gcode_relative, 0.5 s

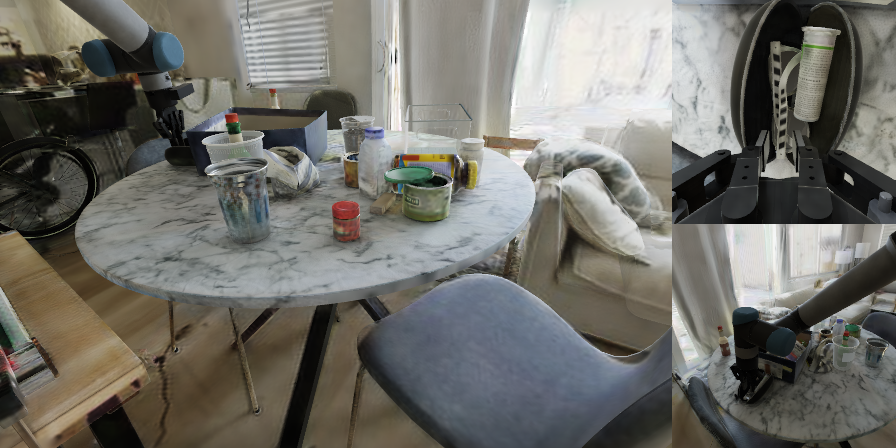R 572 357 64, 10 7 -99, -83 -55 -12, 23. Camera 100 -651 264, 68 58 -45, 62 -78 -6

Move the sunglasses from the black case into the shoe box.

G91 G1 X1.8 Y1.1 Z-13.4 A0.0 B0.0 C0.0 S22.6
